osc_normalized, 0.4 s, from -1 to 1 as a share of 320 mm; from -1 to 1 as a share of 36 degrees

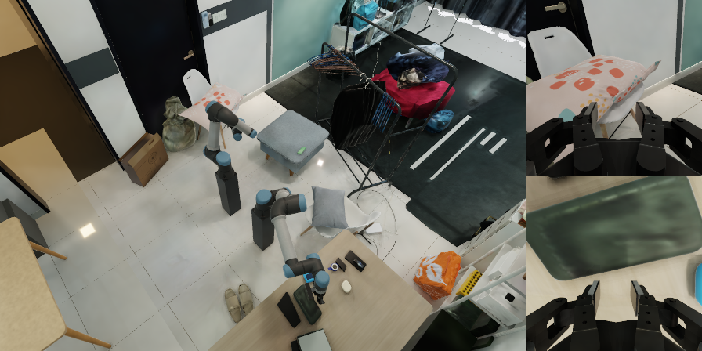R -238 -1014 821, -2 -8 -100, 45 89 -8, 34. L 389 633 700, 46 85 -25, 85 -50 -17, 43. Camera -817 -1176 2728, 39 45 -80, 75 -66 0

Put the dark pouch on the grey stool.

[-0.084, -0.126, 0.015, -0.228, -0.139, -0.618, 0.21, 0.000, 0.000, 0.000, 0.000, 0.000, 0.000, -0.01]
